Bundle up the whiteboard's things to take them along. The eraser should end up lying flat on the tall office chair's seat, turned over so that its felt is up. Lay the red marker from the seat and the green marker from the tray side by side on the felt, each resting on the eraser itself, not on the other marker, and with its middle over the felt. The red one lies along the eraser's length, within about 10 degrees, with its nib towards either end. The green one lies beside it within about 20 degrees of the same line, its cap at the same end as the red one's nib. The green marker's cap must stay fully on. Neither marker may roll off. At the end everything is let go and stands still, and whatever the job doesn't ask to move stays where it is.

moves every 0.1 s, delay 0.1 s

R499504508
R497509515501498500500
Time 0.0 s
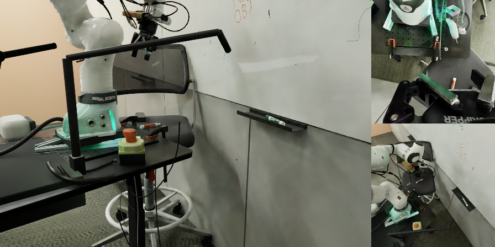C516 R450530584471595487433489573089e400426504

R494521536502496499500
R490531554503493498500
R487540569504490498500
R486544577504488499500
R487547581505486499500
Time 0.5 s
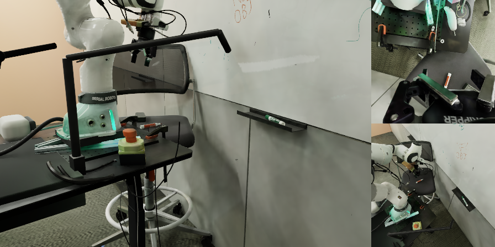C516 R448539597476597489427489567089e407423512

R488548583506484499500
R488550583507481498500
R488552582508478498500
R490554580510475496500
R491556579511472495500
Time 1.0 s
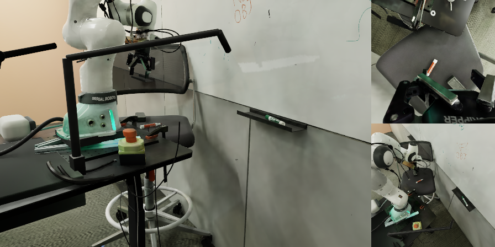C516 R443556625484598494413488548089e422422537

R491559577512469494500
R491561576513467494500
R491564571514465493500
R492567567515464493500
R495565553513468493500
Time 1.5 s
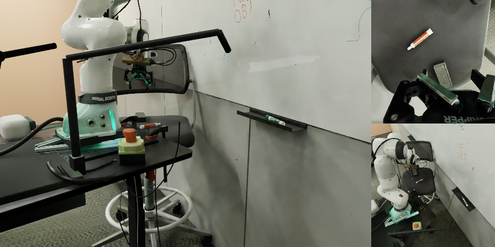C516 R439577650493600507401493509089e435431562

R498561542511472494500
R501547529507481495500
R503533521505488497500
R504517515503494498500
R505506512502496498500
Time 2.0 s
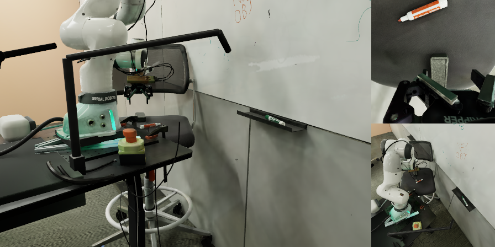C516 R437596660495599516402498482089e440444579

R505500510502497498500
R504498508502497498500
R504498506501498498500
R504499505
R503499504
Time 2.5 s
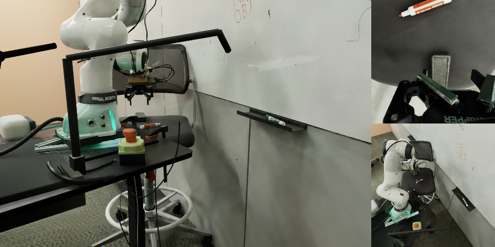C516 R438597662495599517402499480089e441446580

R502500503
hold
hold
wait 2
R500506502
R501511505
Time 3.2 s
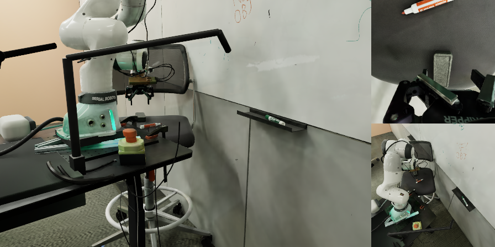C516 R438597663496599517402500479089e440447581

R501526509
R501539513
R500543513
R499542512
R499534511
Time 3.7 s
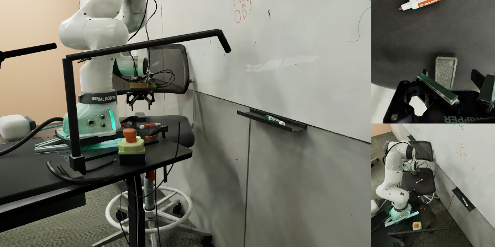C516 R439607665497599516402500478089e441453586

R499527510
R499518509
R499513507
R499507506
R499503504
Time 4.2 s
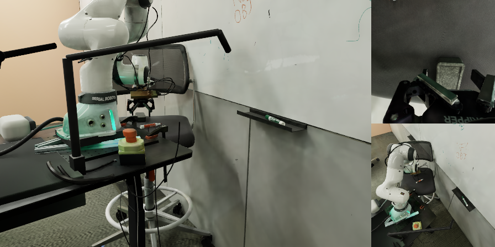C516 R439616667496599516402500478089e441461592

R500501503
hold
hold
hold
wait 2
R499499500500501501460
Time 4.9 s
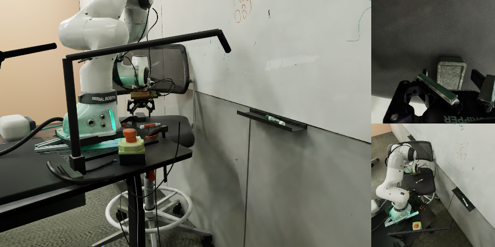C516 R439617668496599517402500478089e441462593

R499500500500500500460
R499500500500500500460
R499500500500500500460
R500499500500500500463
R500500500500500500472
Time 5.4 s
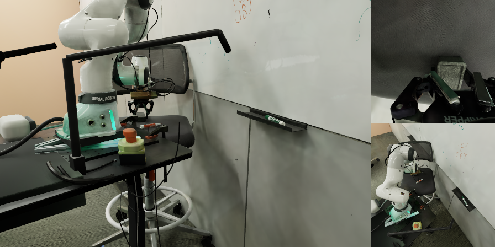C516 R439617668496599517402500479055e441462593

R500500500500500500480
R500500500500500500480
R500500500500500500480
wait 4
R500494498500502500490
R500488496499505500490
R499478490495516500490
R499468484492527499490
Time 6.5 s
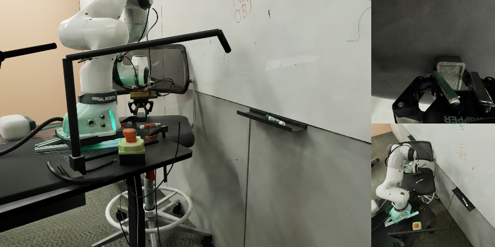C516 R439616668497598517402500482051e440461592

R498461476486538500490
R495457469482545501490
R493458465479547504490
R494462463478548507490
R495466465478546511490
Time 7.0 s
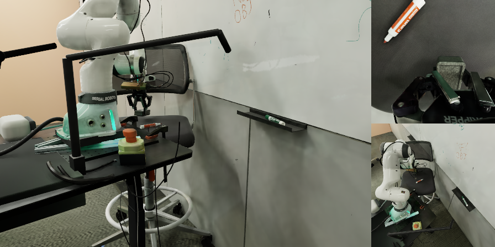C516 R438607663500600500405500531051e432454589

R496470469478544514490
R495473473478541518490
R493474476479539521490
R491475480481536524490
R488475483483534526490
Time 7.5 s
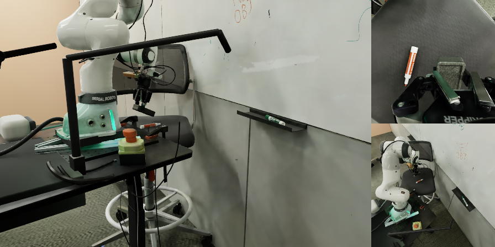C516 R439598652478595479435501576051e435450585

R486476486485531529490
R485478489487530531490
R484480492489527533490
R485482494490526534490
R485484497493523535490
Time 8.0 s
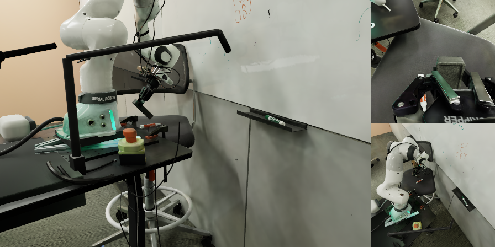C516 R438592645441578479468502595051e447452583

R486485500495522536490
R486488502498520537490
R488489504500518537490
R489492505503516536490
R491494508504515535490
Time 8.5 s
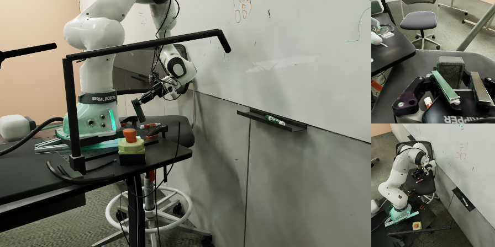C516 R435590641413548492494505600051e462461582

R492495510506513531490
R494496512506511527490
R495496513507508521490
R496495514507506516490
R497493515506505511490
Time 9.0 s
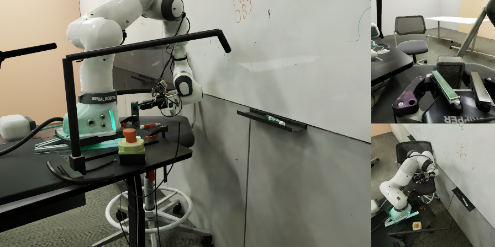C516 R434593639402521504505505600051e473475581

R498492515506504508490
R498492514506503506490
R498493514506503505490
R498494513506503505490
R498496512505503505490
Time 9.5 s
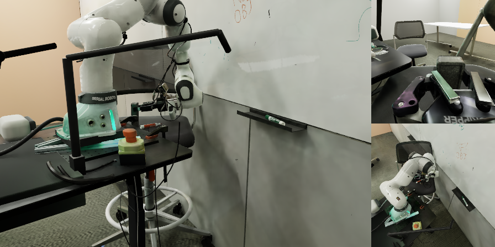C516 R434594639401516505506505600051e475479581

R498497512505503505490
R498499512505504504490
R498500512505504504490
R497501512505504503490
R497501512505504503490
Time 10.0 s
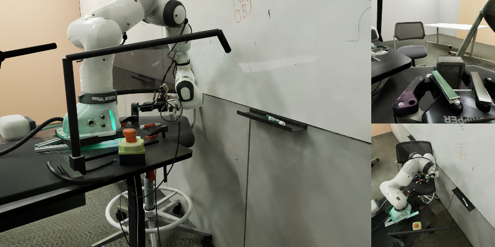C516 R434595640401515505506504600051e476481581

R497501512505504503490
R497501512505504503490
R497501512505504503490
R497501512505504503490
R497501512505504503490
R497501512505504503490
R497501511505504503490
R497501512505504503490
R497501512505503503490
R497501511505503503490
R497501511505503503490
R497501511505503503490
R497501511505503503538
R497501511505503502538
R497501511505503502536
R497498510504503502527
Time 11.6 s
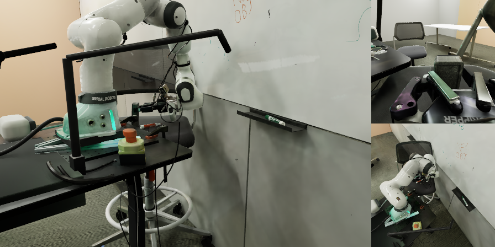C516 R434596640401514506506503600065e476482581

R499495508503503502519
R501494505502502501511
R502494502
R502495499
R501496498
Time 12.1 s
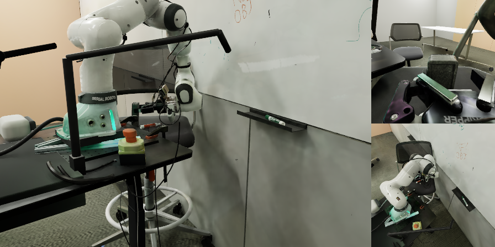C516 R433596643401512509509500600089e476484582

R500496498
R499497498
R498497498
R498497497
R499497497
R499497497499499496500
R499497496499499492500
R499498496498500482500
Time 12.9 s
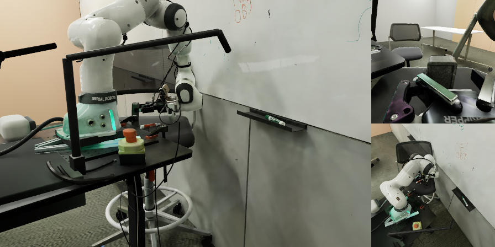C516 R433595643401513509509500600089e476482581

R498499496497500473500
R496497495496499466500
R496495493496499462500
R497494492495499460500
R498494490494500459500
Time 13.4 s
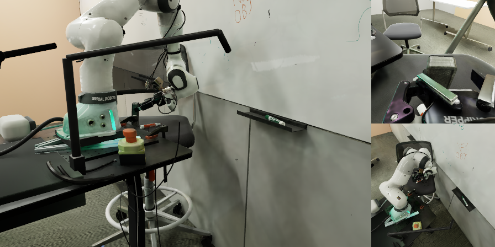C516 R434596644411544509509498600089e466465580

R499494489494501459500
R501495489494501460500
R502495489495501460500
R504496489495501461500
R505496491495501461500
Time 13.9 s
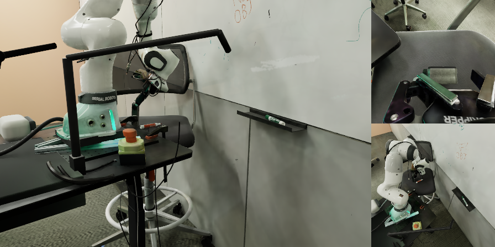C516 R433596643443582506509499600089e445445577

R505496492496500461500
R504496495497500463500
R503496497498500465500
R502496499498501469500
R503497500499501471500
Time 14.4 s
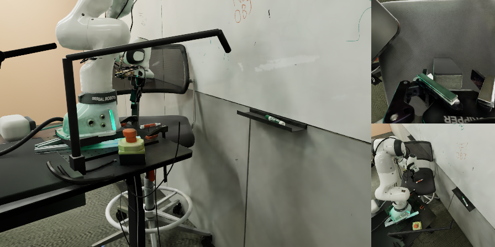C516 R434596640487599500508501600089e425438575

R503497502499501470500
R504498503499500469500
R504501506499500466500
R505504507499499464500
R507505508499499466500
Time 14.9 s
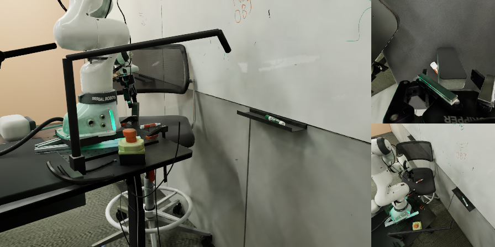C516 R434594637523597496510502600089e402439572

R509504513499499468500
R511502518500498474500
R511499521500498479500
R511497521501498485500
R509496519501498490500
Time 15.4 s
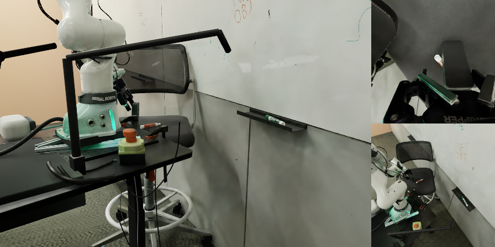C516 R434596635549587494510501599089e380448570

R506495518501498493500
R504494517501498495500
R502494516501498495500
R500496513501499496500
R499498508
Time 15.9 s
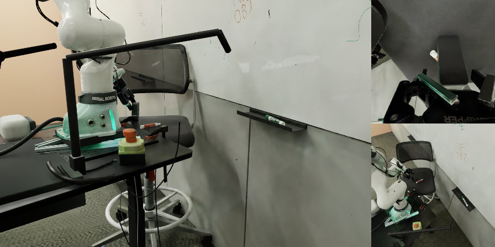C516 R436595638554584495509500600089e377451570

R499500504
hold
hold
hold
hold
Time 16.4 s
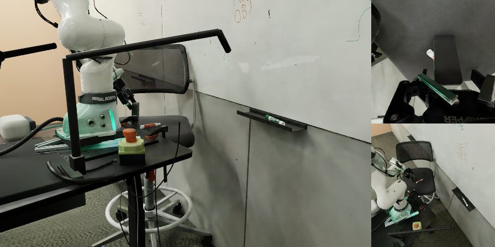C516 R436595640556582495509499600089e375453571

hold
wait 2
R499500499499500501460
R499500499499500501460
R499500499499500501460
R499500499500500501460
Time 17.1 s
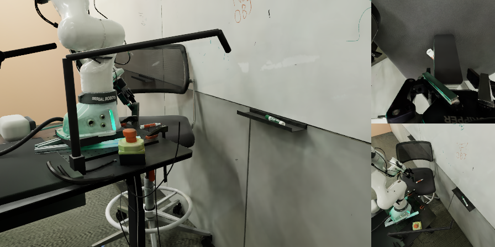C516 R436595640556582495509499600072e375453571

R499500499500500501463
R499500499500500501473
R499500499500500501480
R499500499500500501480
R499500499500500501480
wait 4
R501495499500500502490
R501489500500500504490
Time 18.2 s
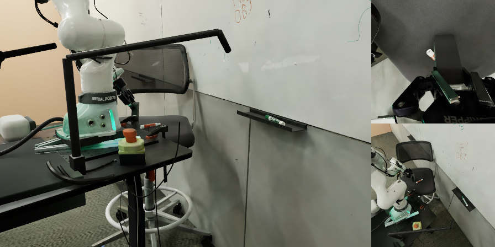C516 R436595640556583495509499600051e377452571

R504482504501501511490
R507477508503501518490
R511479512505502527490
R511484514507503533490
R509492515507504536490
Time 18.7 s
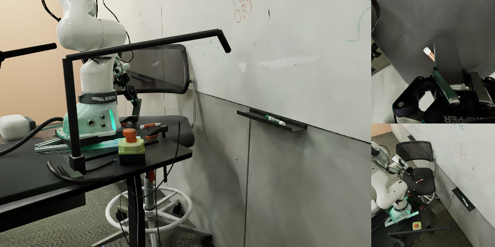C516 R439590643542591496512499599051e389445571

R508497516508504536490
R506504517508503534490
R506510517508503533490
R506518519508503532490
R507525519507503533490
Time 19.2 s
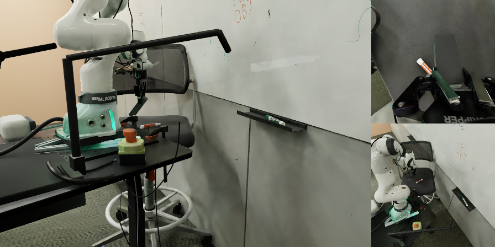C516 R443588649498600505519496598051e421437573

R506532519506503534490
R505539521505504535490
R504546523505504536490
R503551525505504537490
R502555525505504536490
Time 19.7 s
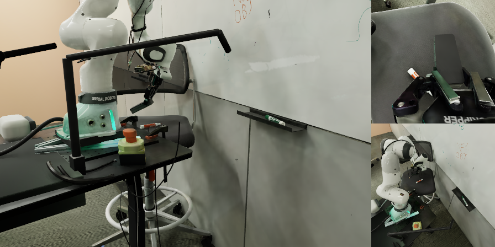C516 R449592654458590515524495597051e443443576

R501556526505505534490
R499556524505505530490
R496554522504505526490
R492549518502504519490
R490543514501503514490
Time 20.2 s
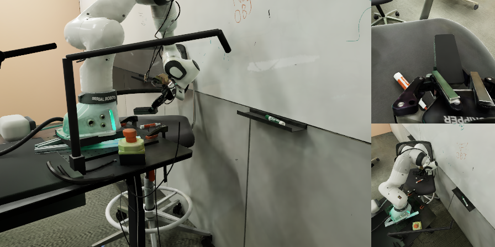C516 R454603659431569523529497596051e463461581

R487537511500502509490
R486533508499502507490
R486530505499502505490
R487530502498502505490
R488529500498502504490
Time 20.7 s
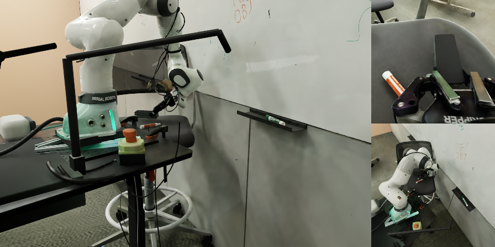C516 R454609662427564524529497596051e467470584

R488530499498502504490
R488529498498502504490
R487528498498502504490
R487527497498502504490
R488525497498502504490
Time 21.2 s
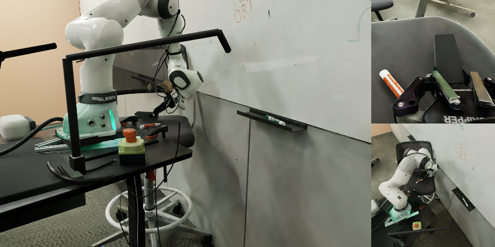C516 R454611663426563524529497596051e468472584

R488524498498502504490
R488523498498503504490
R488523497498503504490
R488522497498502503490
R491518497498501502490
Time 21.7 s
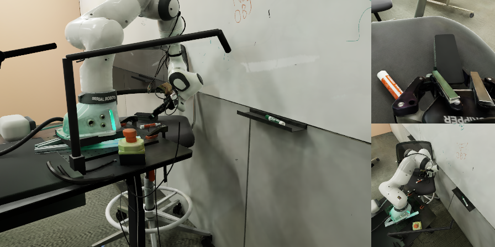C516 R453613663426562525531498595051e468474585

R494511499
R497506499
R497506499
R497506499
R497506499
R497506499
R497506499
R497506499
R497506499
R497506499
R497506499
R497506499499500499526
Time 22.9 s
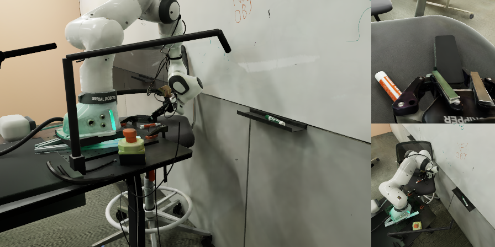C516 R452615662425561525531499595051e469477586

R497506499499500499526
R497506499499500499526
R500503499499500499517
R505499500499500498508
R507495500
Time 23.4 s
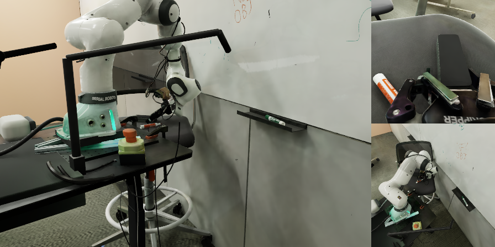C516 R449618662424560524531500595077e468479587

R507494500
R503495498
R501495497
R499495497
R498496497
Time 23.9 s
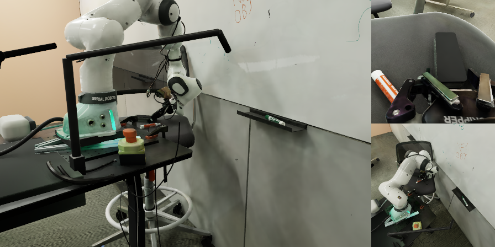C516 R452618663425561525531499595077e468478587

R498497496
R498491495
R498486494
R503468490499503497500
R508453485500507494500
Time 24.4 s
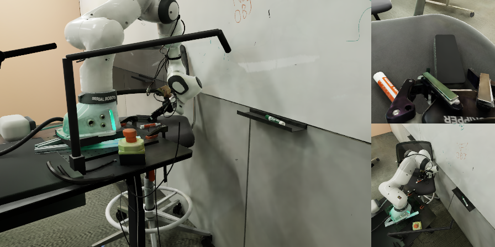C516 R452615663425562525532500595077e467475585

R519439473499513489500
R528429461499518486500
R536429446498521483500
R540433436497522482500
R542441429496523482500
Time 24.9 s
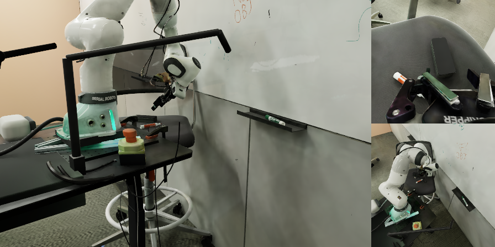C516 R462596655442573536548495588077e460453575

R543448427495523482500
R544454427494523483500
R545458429493522484500
R547462431493521484500
R549465433493521485500
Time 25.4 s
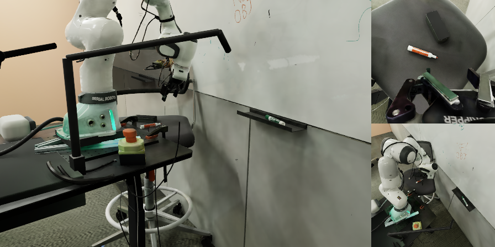C516 R481580629473587542569487571077e447431556

R551469433492520485500
R552471433492519486500
R554474434491518487500
R555476434491517488500
R556478435491517488500
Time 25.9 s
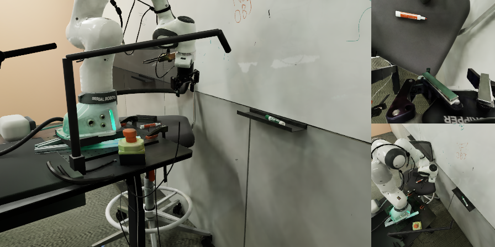C516 R502570604501594535583480552077e438424541

R557481436491516489500
R558483437491515490476
R560485437491515491476
R562488437491514492479
R564490437491513492488
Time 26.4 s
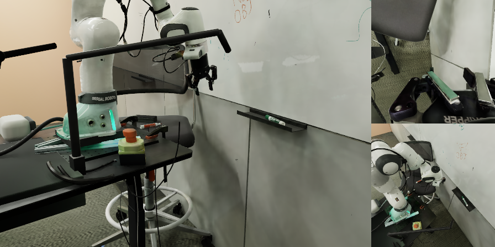C516 R523564579520596521589474536060e437422533

R567492439492511494500
R571494441493509495500
R576500443495505497500
R579506444496502499500
R581512446497498501500
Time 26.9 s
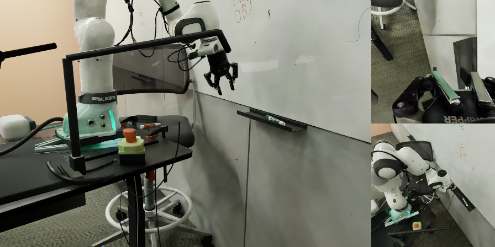C516 R544559555530595511592468524052e442423529

R582517449497497502500
R576520460498496503500
R570523470498496503500
R555523484499495503500
R543522493500495502500
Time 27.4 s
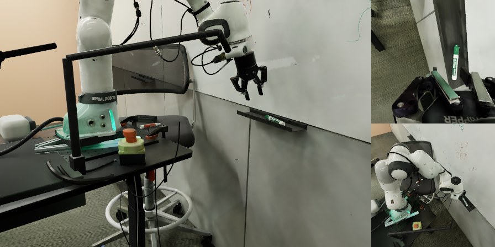C516 R569561535531595507592468524052e457429531

R529517500500495502500
R519513503501496502500
R513509503501496502500
R511507503501496502500
R510506502501496502500
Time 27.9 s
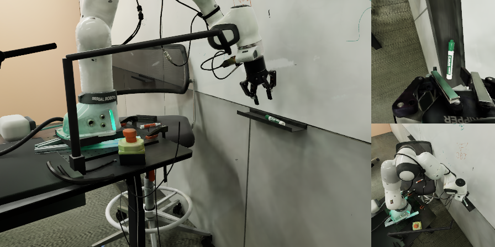C516 R574564535531595507592469524052e464433532

R509507502501496502500
R508507501500497502500
R507506500
R504504500
R502501501
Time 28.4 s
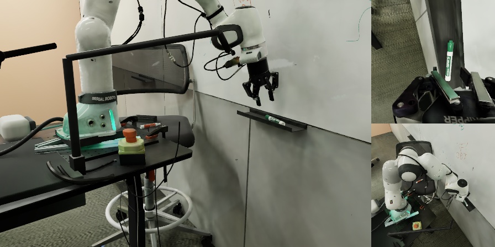C516 R576566535529595508592470527052e466434532

hold
R498498500
R498498500
R497498500
R497498500
R497498500
R497498500
R497498500
R497498500
R502502500500500500474
R507505500500500500474
